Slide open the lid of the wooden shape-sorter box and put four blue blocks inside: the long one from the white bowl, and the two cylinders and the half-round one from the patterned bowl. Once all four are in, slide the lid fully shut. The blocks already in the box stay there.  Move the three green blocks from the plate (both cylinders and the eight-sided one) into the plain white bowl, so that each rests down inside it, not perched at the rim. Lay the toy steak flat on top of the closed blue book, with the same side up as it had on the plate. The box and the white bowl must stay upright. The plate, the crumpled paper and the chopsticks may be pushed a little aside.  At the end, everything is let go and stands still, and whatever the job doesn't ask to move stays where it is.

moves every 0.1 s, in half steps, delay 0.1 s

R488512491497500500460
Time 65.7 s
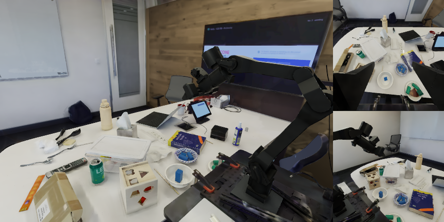C520 R525547427449565556573498568087

R478526484495502497460
R451554467487504493460
R433578456480508490460
R420592446473510488472
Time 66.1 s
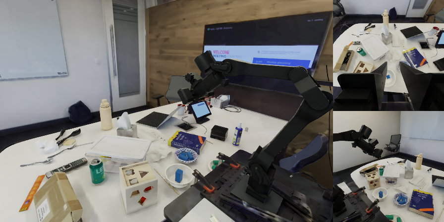C520 R519554423453570553574499567021

R417594446470510488485
R414594443468510485500
R414594443466512483500
R414594443465512482500
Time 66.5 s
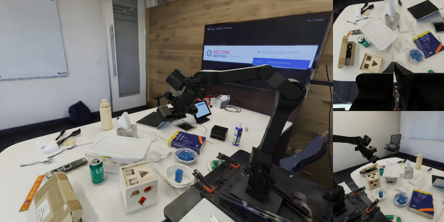C520 R502574411465585540579504561000

R414596443464512483500
R414596443465512484500
R413594441465512484500
R417592443469510486500
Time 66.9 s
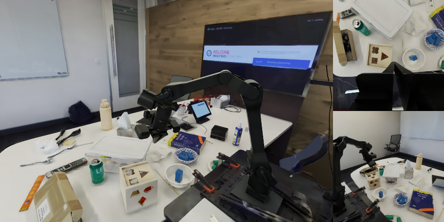C520 R486594399480596521585507553000

R417590443472508487500
R430576453477508490500
R443560463484506492500
R462540474489504496500
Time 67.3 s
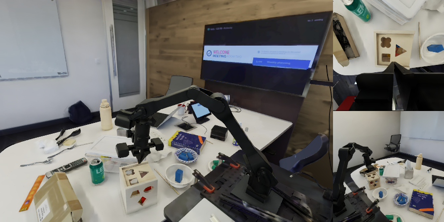C520 R472611388490599504588507546000

R473524485494502499500
R488510494
R497500500
hold
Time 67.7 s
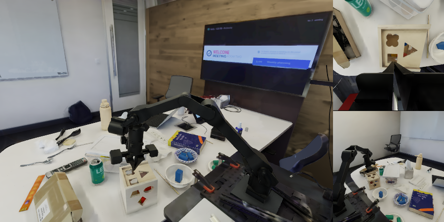C520 R467616385491600501589507545000

hold
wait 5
R485510504
R476526508
R471542512
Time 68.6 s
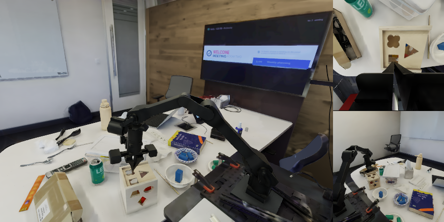C520 R466617386490600501589508544000

R471552512
R479548509
R490540503
R496530501
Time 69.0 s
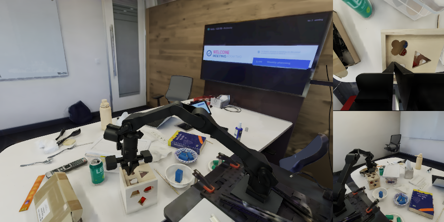C520 R461626388491600501589508544000

R497528500
R500516500
R500506500
R518506506
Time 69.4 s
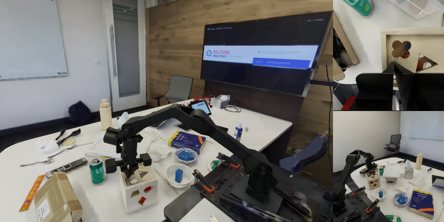C520 R460629388490599501589509544000

R531506514
R550508522
R562506528
R569508530
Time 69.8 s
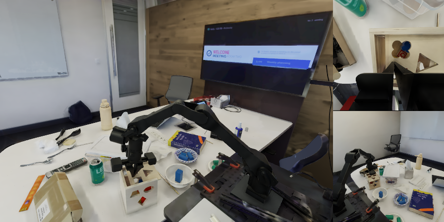C520 R467629391490599501589509544000

R569508530
R565506528
R565508528
R549506520
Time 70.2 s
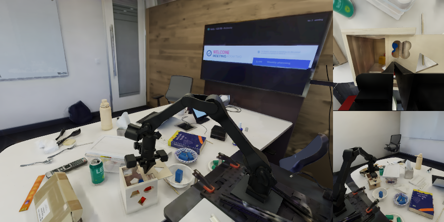C520 R480629397489599501589509544000

R533504513
R517506505
R508506501
R506504498
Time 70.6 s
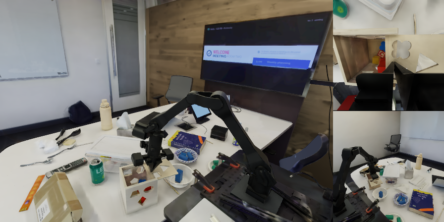C520 R485629399489599501589509544000

R504504499
R504506499
R504504499
R504504499
R503504500
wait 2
R512492503499494498500
R523480510500488500500
R540476525502460503540
R551472533505434506540
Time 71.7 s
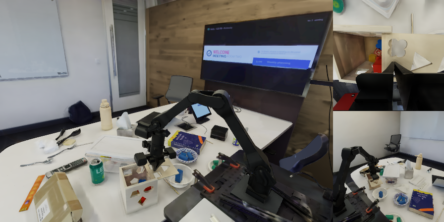C520 R489628401491600499586508551004

R551478539507418509540
R550486537507414509519
R545492538507412509500
R544496537506414511500
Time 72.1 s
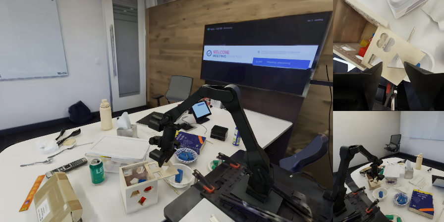C520 R499625408486599494545512588049

R544500537507414509500
R543500535507414509500
R544504537507414509500
R546510535507414509500
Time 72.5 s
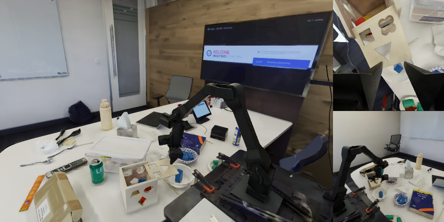C520 R509626415484598487486511598049

R544516537507414509500
R545524538507416509500
R533532530506430508500
R522540521505444506500
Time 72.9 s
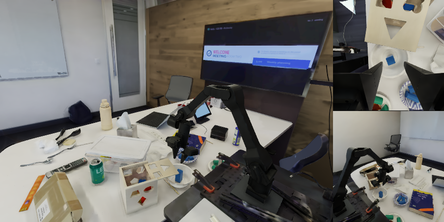C520 R519631422487597479429506570049

R506536508502468503500
R497526502502486503500
R494510502
R497502502
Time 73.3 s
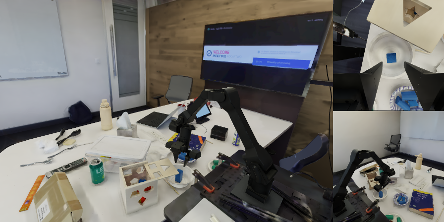C520 R520637422488597478419504559049

R497496505
R497496505
R495496504
R497496502
R498496504
R500496503
R498500501
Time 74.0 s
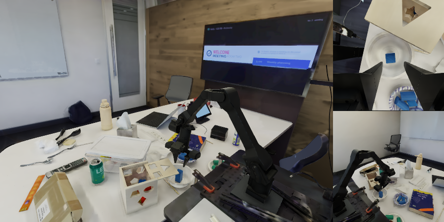C520 R519637423488597478419503559049

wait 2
R507512502503498498500
R514526505506494495500
R510540500505494496500
R498546494
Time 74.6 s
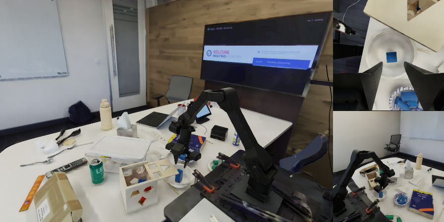C520 R521640423490597480418503558049

R494540492
R495532494
R498518497500500500495
R500508500500500500495
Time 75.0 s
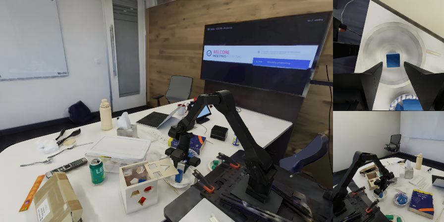C520 R521647422490598481418503557048

R500502500500500500490
R500500500500500500490
R500500500500500500495
R500500500500500500490
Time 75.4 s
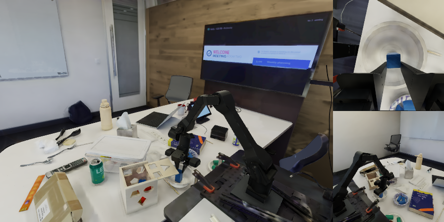C520 R521647422490598481418503557031

R500500500500500500490
R500500500500500500490
R498500501500500500490
R500500500500500500495
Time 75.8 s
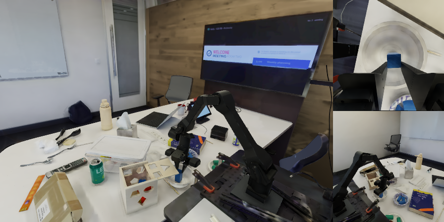C520 R521647422490598481418503557026

R499500498500500500490
R500500500500500500495
R502500499500500500495
R500500500500500500495
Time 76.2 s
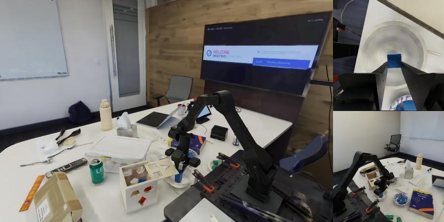C520 R521647422490598480418503557026

R500500500500500500505
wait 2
R502484503
R504470505
R506446511
R509434511
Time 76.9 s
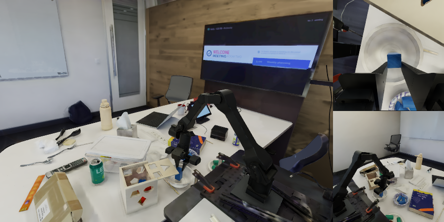C520 R521643423490598481418503557026

R504414512500518500500
R501402512500536500500
R480390500500558500500
R460386488500572503500
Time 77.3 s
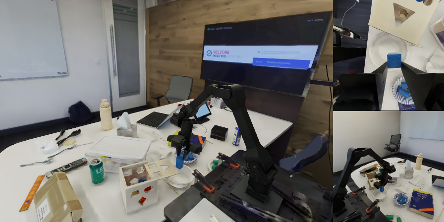C520 R521626425488598483428503570026

R436402474500578503500
R424422465500580503500
R417444456500580500500
R413456457501580502500
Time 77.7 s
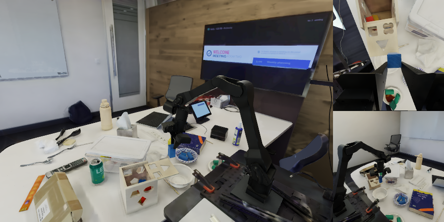C520 R508608420482598492474503597026

R410470453501580502500
R407478453500580503500
R404490448500582503500
R400496446501582502500
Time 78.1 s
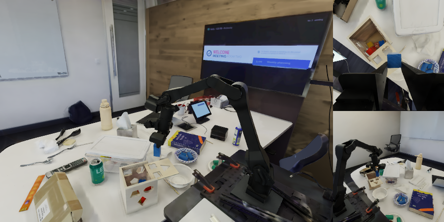C520 R490603411482598505529500596026

R402510447500576500500
R401516448501570502500
R418526460501554502500
R437532471500540500500
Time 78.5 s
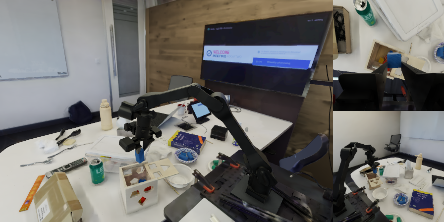C520 R470605400488598516572497569026

R463528488500524500500
R482524496500516500500
R494514499500506500500
R497506500
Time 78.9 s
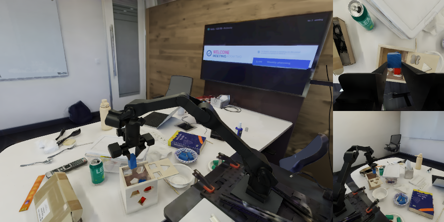C520 R464611397492598518582497557026

hold
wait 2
R500516500
R500532500
R502562499
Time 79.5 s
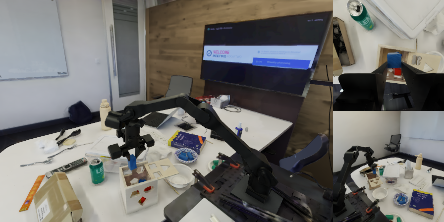C520 R464613397492598518583497556026

R500582497500502500500
R500582497
R500570500
R498560501
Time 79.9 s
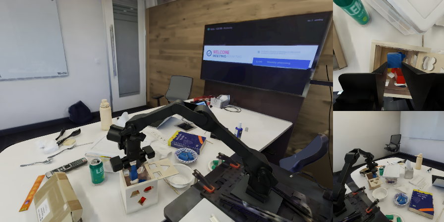C520 R464628397492598518583496556026

R500558500
R500544500
R500532500
R500514500500500500514
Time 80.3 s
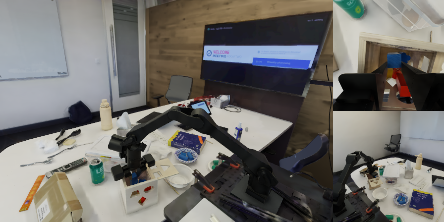C520 R465638397492598518583497556026

R500504500500500500514
R502502499500500500509
hold
hold
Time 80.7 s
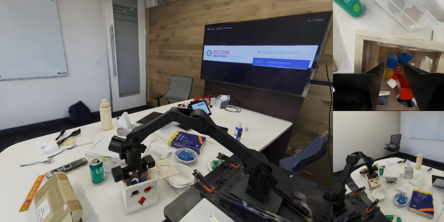C520 R465639396492598518583497556040

hold
hold
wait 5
R500482500
R500466500
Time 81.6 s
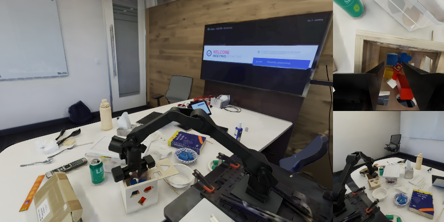C520 R465638396492598518583496556040

R500442503
R500428503
R527434525498504501500
R553446548496506501500
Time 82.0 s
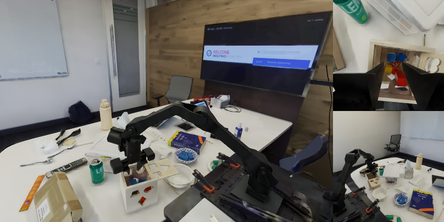C520 R465627397491598518583497555040

R582472576493508501500
R595488588491508502500
R603502592490510500500
R603508592490510500500
